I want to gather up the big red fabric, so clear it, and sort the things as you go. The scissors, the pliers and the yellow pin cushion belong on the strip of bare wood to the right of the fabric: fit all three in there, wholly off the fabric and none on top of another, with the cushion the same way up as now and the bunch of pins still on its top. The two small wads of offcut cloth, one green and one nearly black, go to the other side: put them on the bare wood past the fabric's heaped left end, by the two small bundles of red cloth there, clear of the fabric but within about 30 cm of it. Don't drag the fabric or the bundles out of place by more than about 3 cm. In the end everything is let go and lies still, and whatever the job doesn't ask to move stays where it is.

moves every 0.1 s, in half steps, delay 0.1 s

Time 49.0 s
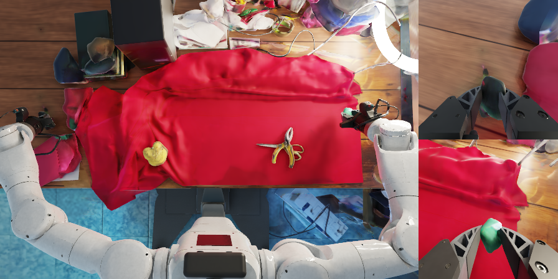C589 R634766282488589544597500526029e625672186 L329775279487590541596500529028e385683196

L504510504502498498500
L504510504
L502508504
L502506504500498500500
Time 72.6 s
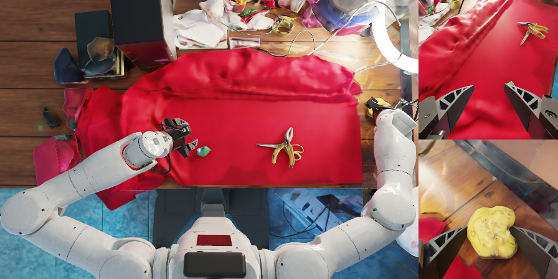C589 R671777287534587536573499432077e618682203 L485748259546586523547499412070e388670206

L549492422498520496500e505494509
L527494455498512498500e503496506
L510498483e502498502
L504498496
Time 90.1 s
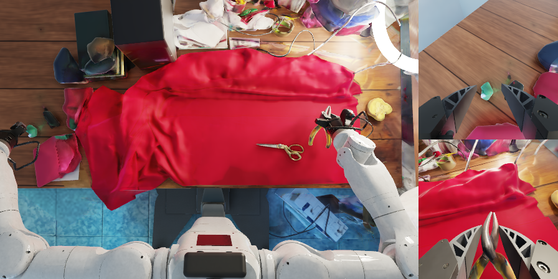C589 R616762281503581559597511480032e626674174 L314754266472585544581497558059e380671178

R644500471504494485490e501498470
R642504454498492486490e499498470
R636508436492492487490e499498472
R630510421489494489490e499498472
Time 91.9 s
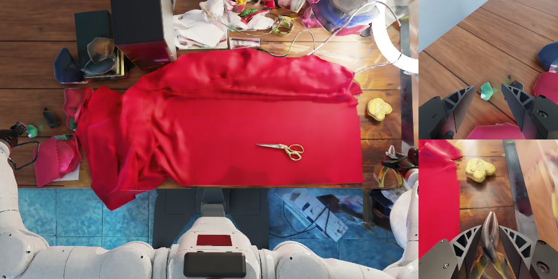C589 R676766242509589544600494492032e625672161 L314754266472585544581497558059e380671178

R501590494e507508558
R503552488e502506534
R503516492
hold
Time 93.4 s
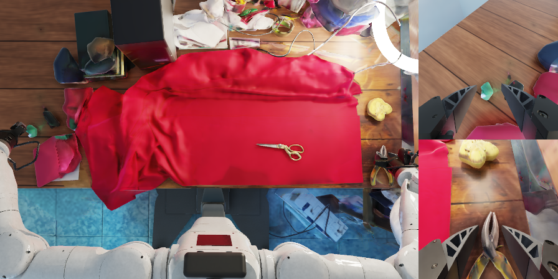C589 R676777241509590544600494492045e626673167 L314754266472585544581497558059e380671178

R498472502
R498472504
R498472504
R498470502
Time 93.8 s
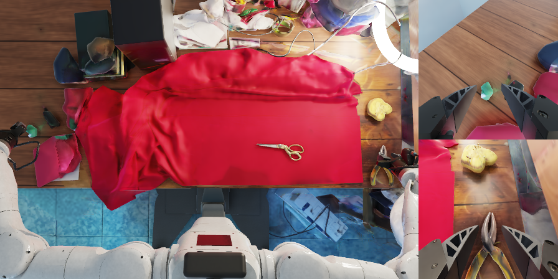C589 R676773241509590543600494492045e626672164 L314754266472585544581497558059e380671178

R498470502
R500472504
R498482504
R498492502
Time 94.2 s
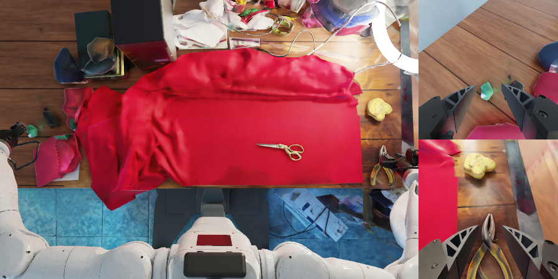C589 R676768241509590544600494492045e625672161 L314754266472585544581497558059e380671178

hold
hold
hold
R478500517500490502500e500500504
R414506554502466504500e502502514
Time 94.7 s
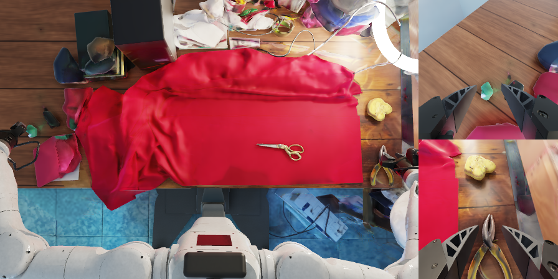C589 R675767241508590544600494493045e625672162 L314754266472585544581497558059e380671178

R326510598507432507500e503504528
R243508608508402513500e505506540
R195502581508384515500e503508548
R180492535508376515500e502506550
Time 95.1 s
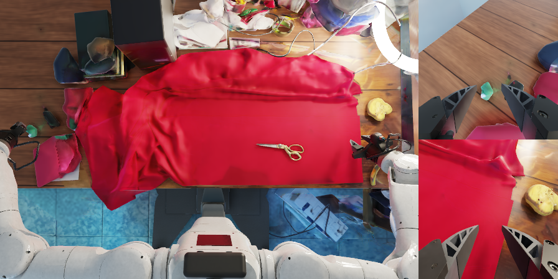C589 R637769258479588544589499546045e626673167 L314754266472585544581497558059e380671178

R200484482506378513500e499506548
R252482446505392509500e499506542
R322484436505414506500e498504532
R396488452502446504500e499502522
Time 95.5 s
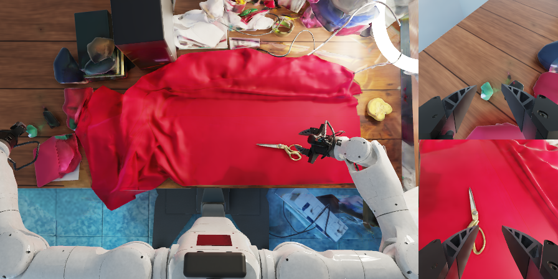C589 R583766254447583515528500596045e626674176 L314754266472585544581497558059e380671178

R457494479500478502500e499500510
R490500497
hold
hold
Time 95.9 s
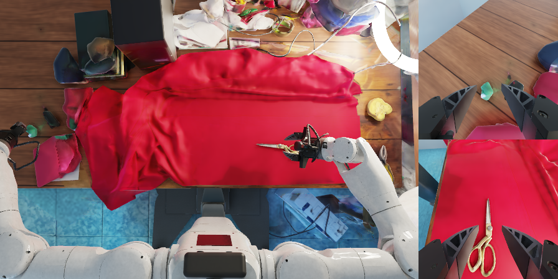C589 R573765250444583507512500599045e626674178 L314754266472585544581497558059e380671178

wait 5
R500528500e499504512
R502582498e494512539
R503598490e493516545
R502558486e495510525
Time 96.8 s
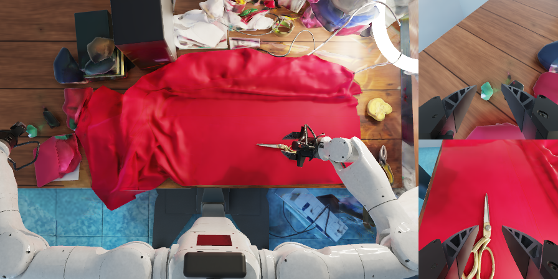C589 R573774250444583508512499599045e625675182 L314754266472585544581497558059e380671178

R502516496
hold
hold
hold
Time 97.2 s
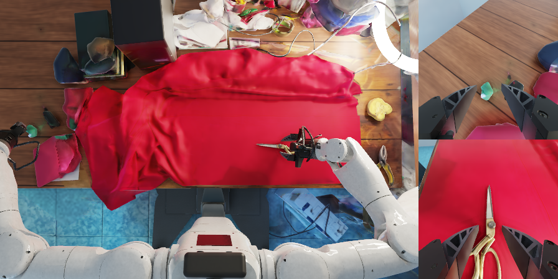C589 R574779249444583506512500599045e625676185 L314754266472585544581497558059e380671178

hold
R498502500500500500460
R498502500500500500460
R500502500500502500468
R502502500500502500484
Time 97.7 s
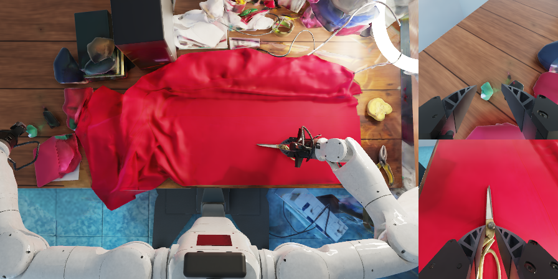C589 R573779249444583506511500599017e625676185 L314754266472585544581497558059e380671178

R502502498500500500484
R500502498500500500484
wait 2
R500488498
R500476498
R498468504
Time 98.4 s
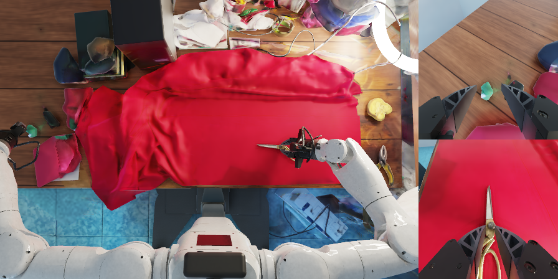C589 R574778248444583506512501599017e625676184 L314754266472585544581497558059e380671178

R499464506
R498464504
R499464506
R497466506
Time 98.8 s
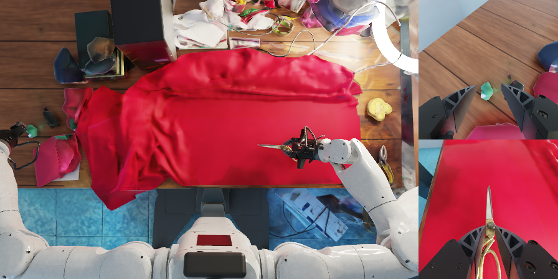C589 R574773248444583506512501599017e625675181 L314754266472585544581497558059e380671178

R497466506
R496476504
R498488504
R498494502
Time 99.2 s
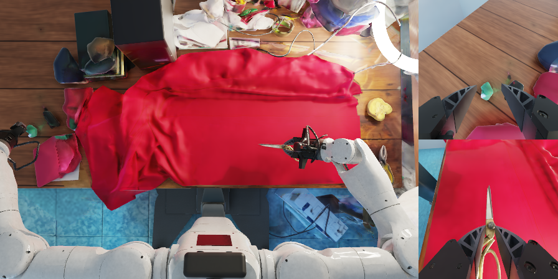C589 R574768249444583507512500599017e626674178 L314754266472585544581497558059e380671178

R498496504
R496496504
R496496504
R498496502
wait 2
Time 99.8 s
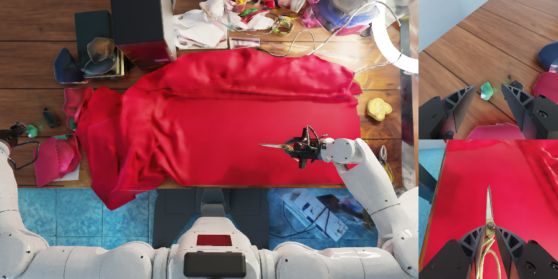C589 R574768249444583507512500599016e626674178 L314754266472585544581497558059e380671178

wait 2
R503498508500504502490e500500500
R511496527502516504490e500500500
R528494553504532504490e500500498
R549490575507546505490e500500498
R573488592507560505490e500498496
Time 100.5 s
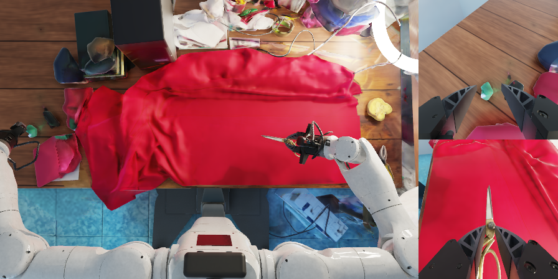C589 R577766257443581518528498596016e626674178 L314754266472585544581497558059e380671178

R604488601507572505490e500498496
R632484602508578503490e501498494
R661484590506584501490e501498494
R683484572504588502490e501498494
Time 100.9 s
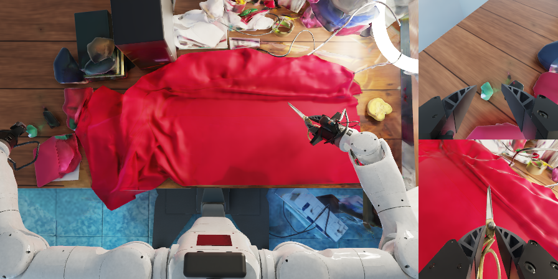C589 R599763277458577549572496569016e626674178 L314754266472585544581497558059e380671178

R699486548500590502490e501498494
R705490519496590500490e501500494
R700492491494586501490e501500494
R685494467492580501490e501500494
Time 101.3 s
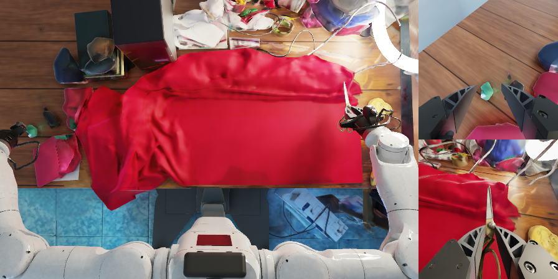C589 R638760285495577564599498511016e626674177 L314754266472585544581497558059e380671178

R665498447490572503490e501500494
R638502436490562503490e501500494
R613504433490554503490e499500494
R586504440491542505490e500502496
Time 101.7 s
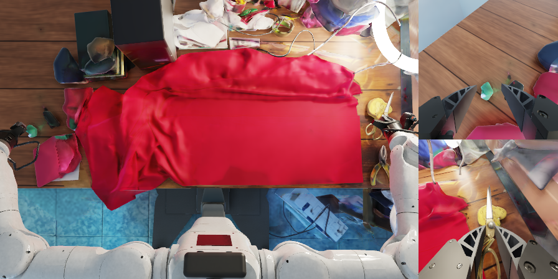C589 R669760275523581554592499462016e626673176 L314754266472585544581497558059e380671178

R559502453493530505490e500502498
R537502470496518500490e500502498
R515502486498508500490e500502498
R505502493
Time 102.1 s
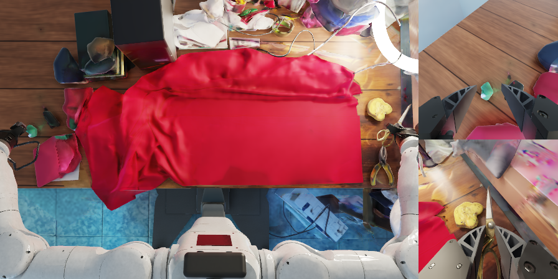C589 R679760268530584546584500446016e626673175 L314754266472585544581497558059e380671178

R504502496
R504502496
R504502496
R504502496
hold
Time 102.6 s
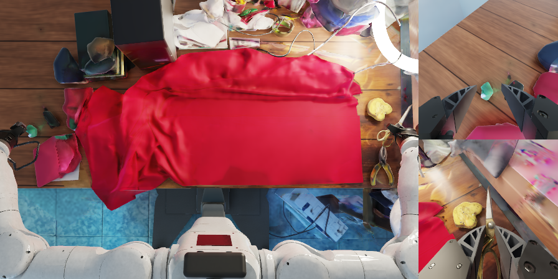C589 R680760267530584546583500445016e626674175 L314754266472585544581497558059e380671178

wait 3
R500524502e500502514
R500576504e495510545
R498616498e492520567
R499602490e490524557
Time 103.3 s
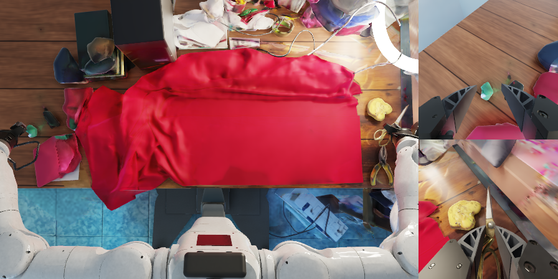C589 R680769268530583547583501444016e626674180 L314754266472585544581497558059e380671178

R501550492e495514527
R500512498
R498498504
hold
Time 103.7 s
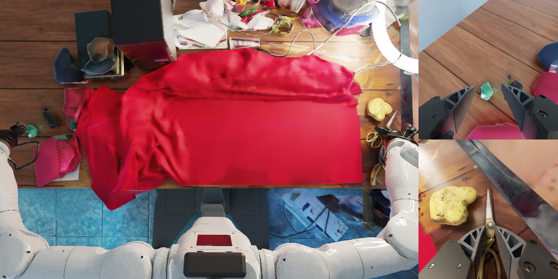C589 R680779267530584545583500444016e624677186 L314754266472585544581497558059e380671178

hold
hold
R500500500500500500524
R500500500500500500524
R500500500500500500519
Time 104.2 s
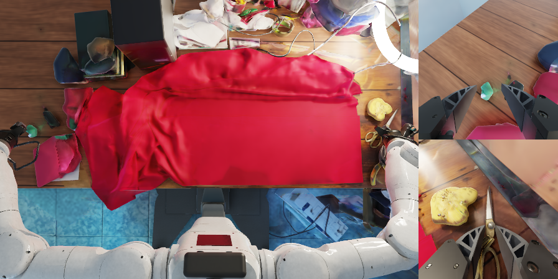C589 R680778267530584545583500445028e624677186 L314754266472585544581497558059e380671178

hold
hold
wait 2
R500490500
R500478500
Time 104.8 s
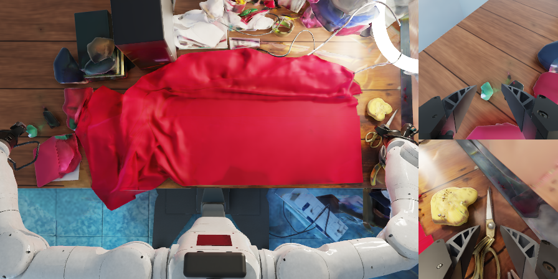C589 R680778267530584545583500445038e625677185 L314754266472585544581497558059e380671178

R500470502
R498470504
R498470504
R498470504
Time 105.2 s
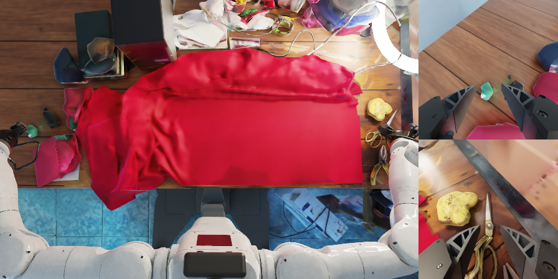C589 R680773267531584545583499445038e625675182 L314754266472585544581497558059e380671178

R498470502
R498470502
R498470502
R498470504
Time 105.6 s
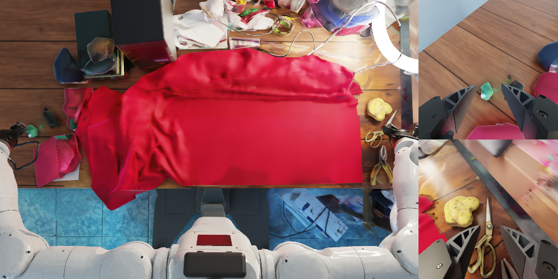C589 R680768267531584545583499445038e626674179 L314754266472585544581497558059e380671178

R498470504
R498470504
R498470502
R498470502
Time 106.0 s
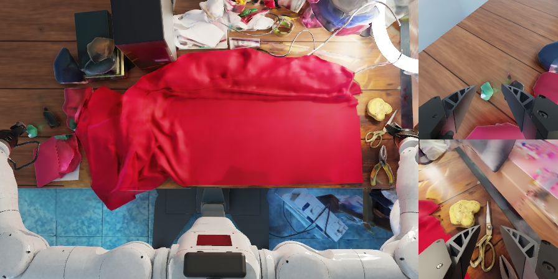C589 R680762267531584545583499445039e626674176 L314754266472585544581497558059e380671178

R498470502
R498470502
R498480504
R498492504
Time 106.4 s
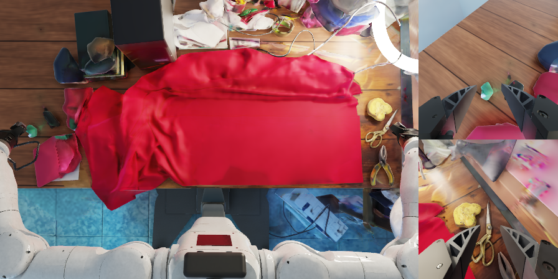C589 R680757267530584545583500444039e626673174 L314754266472585544581497558059e380671178

hold
hold
hold
hold
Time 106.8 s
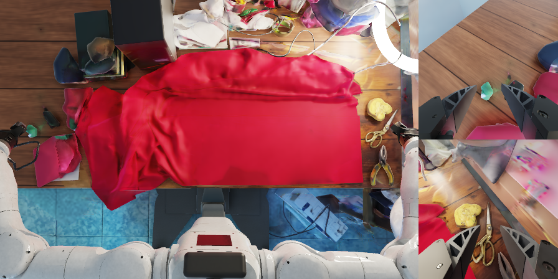C589 R680756267530584545583500444039e626673173 L314754266472585544581497558059e380671178

hold
hold
hold
hold
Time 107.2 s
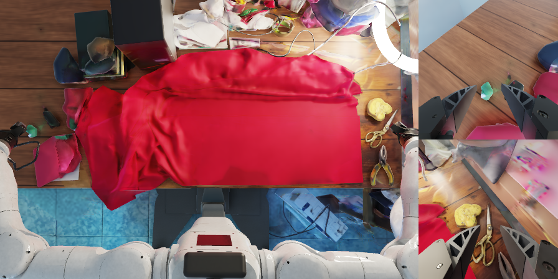C589 R680756267530584545583500444039e626673173 L314754266472585544581497558059e380671178

hold
hold
hold
hold
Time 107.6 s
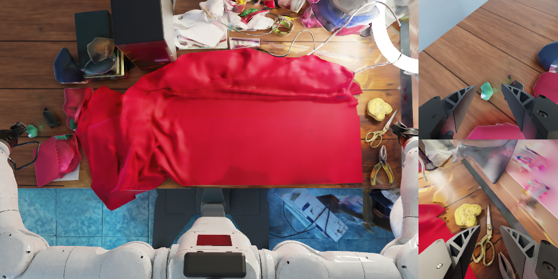C589 R680756267530584545583500445039e626673173 L314754266472585544581497558059e380671178

done
